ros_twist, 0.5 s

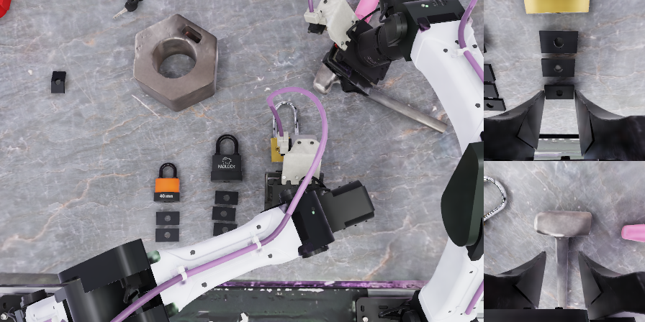R 426 -199 49, 11 40 -91, 90 -43 -9, 48. L 180 -89 22, 33 2 -94, 1 -100 -2, 41. Camera 142 -6 851, 15 0 -99, 1 -100 0

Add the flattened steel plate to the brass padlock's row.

right_twist: {linear: {x: 0.000, y: 0.000, z: 0.000}, angular: {x: 0.00, y: 0.00, z: 0.00}}
right_gripper: {position: 0.048}
left_twist: {linear: {x: 0.001, y: 0.000, z: 0.000}, angular: {x: 0.00, y: 0.00, z: 0.00}}
left_gripper: {position: 0.031}
